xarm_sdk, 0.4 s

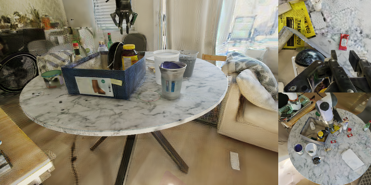R 715 -66 214, 13 21 -97, 86 -52 0, 30. Camera 92 -646 280, 69 56 -46, 61 -79 -5
arm.set_servo_cartesian([715.4, -66.3, 214.2, -179.9, -14.4, 58.9])
arm.set_gripper_position(286)

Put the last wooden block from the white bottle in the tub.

arm.set_servo_cartesian([709.4, 0.3, 215.4, -179.8, -21.1, 58.8])
arm.set_gripper_position(283)
